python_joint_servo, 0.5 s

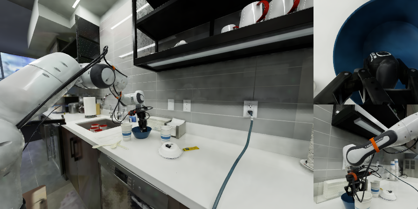R joints 18 42 5 -77 -16 109 46, 661 217 53, -7 -23 -97, 28 93 -24, 44. Camera 111 -438 359, 74 67 -9, 67 -74 0
arm.servo_j([0.314, 0.727, 0.089, -1.343, -0.271, 1.902, 0.803])
arm.gripper.move(0.044)

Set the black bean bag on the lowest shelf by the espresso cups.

arm.servo_j([0.290, 0.310, 0.097, -1.659, -0.298, 2.024, 0.701])
arm.gripper.move(0.004)
